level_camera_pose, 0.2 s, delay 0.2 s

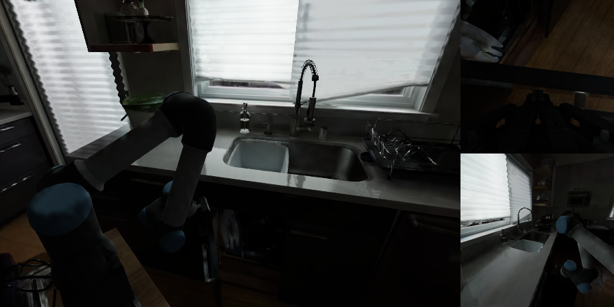R -125 770 731, 34 93 11, 30 0 -95, 1. Camera 549, -1 46 89, 100 2 0
R469693433534593511530500405001

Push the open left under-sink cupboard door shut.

R478693434539590521547500412000
